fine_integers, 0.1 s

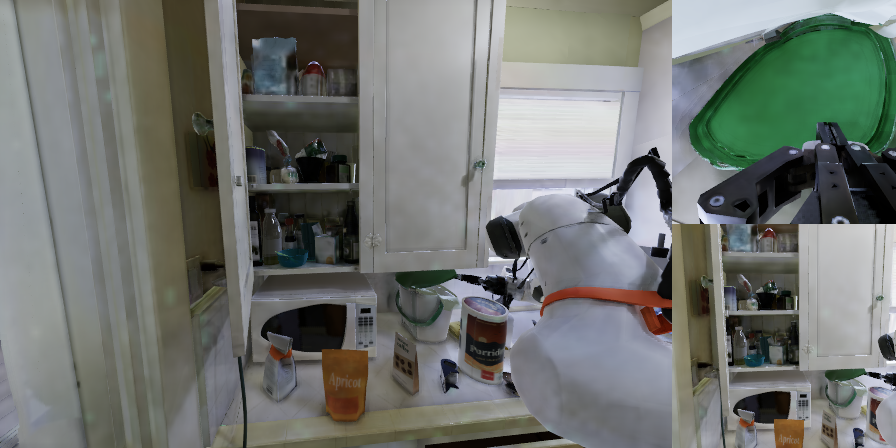R 488 -485 283, 85 52 9, -52 78 35, 0. Camera 14 369 593, 85 -51 -11, -52 -86 -1
48771,-48453,28276,-1492,15174,7342,0

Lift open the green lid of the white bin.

49013,-48354,28775,-1840,14872,7334,0
